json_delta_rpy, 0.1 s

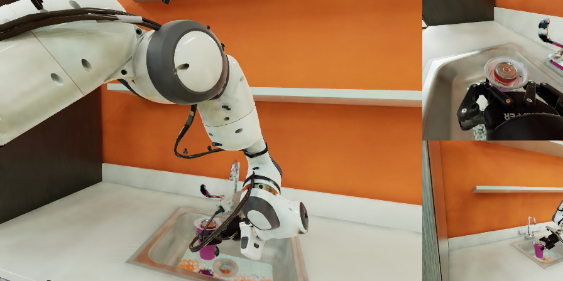R 565 -193 120, 33 80 -50, 93 -37 1, 81. Camera -83 -360 548, 95 26 -15, 27 -96 5

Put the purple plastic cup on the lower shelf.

{"arm": {"position": {"x": -0.1, "y": 0.8, "z": 26.5}, "rotation": {"roll": 0.2, "pitch": 0.1, "yaw": -0.7}, "grip": 0.92}}
